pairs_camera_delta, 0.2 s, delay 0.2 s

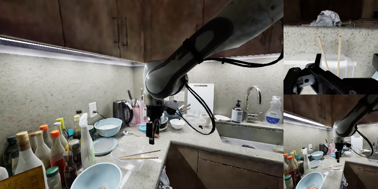R 61 206 532, 4 98 18, -38 18 -91, 88. Camera 478, -3 -98 -18

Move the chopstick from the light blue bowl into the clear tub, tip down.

done
